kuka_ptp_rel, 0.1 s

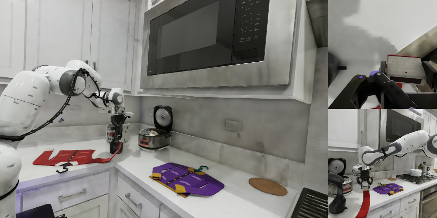R joints 9 20 23 -93 -16 112 -107, 596 287 174, 9 -9 -99, -60 -80 1, 53. Camera 29 -705 440, 70 71 -4, 71 -70 7

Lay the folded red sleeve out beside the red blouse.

PTP_REL {A1 -0.50, A2 1.66, A3 -0.08, A4 1.90, A5 0.51, A6 -0.94, A7 -0.89}
GRIP(13.6)
